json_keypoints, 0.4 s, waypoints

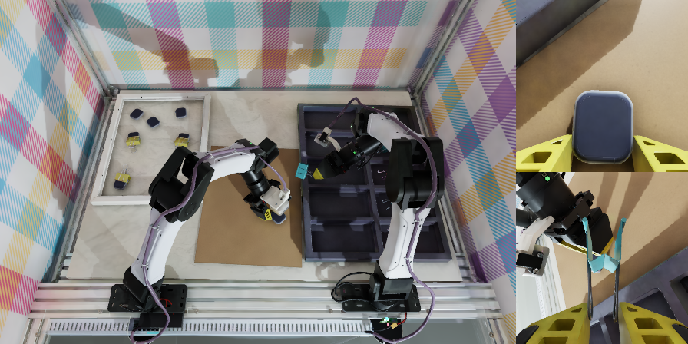R 322 -158 111, -25 78 -57, 59 -35 -73, 17. L 249 -32 16, -39 -42 -82, -73 69 0, 38. Camera -167 10 960, 51 0 -86, 0 -100 -1
{"right": {"points": [352.6, -250.9, 180.5, 311.5, -151.2, 124.9, 333.1, -163.9, 98.1]}, "left": {"points": [296.6, 18.3, 114.2, 228.1, -11.7, 15.9, 270.4, -51.6, 15.9]}}

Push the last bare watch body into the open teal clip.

{"right": {"points": [352.1, -246.2, 181.0, 316.2, -149.2, 119.4, 327.9, -156.2, 104.8]}, "left": {"points": [300.5, 41.2, 172.1, 241.1, 0.6, 73.4, 275.9, -29.6, 75.6]}}
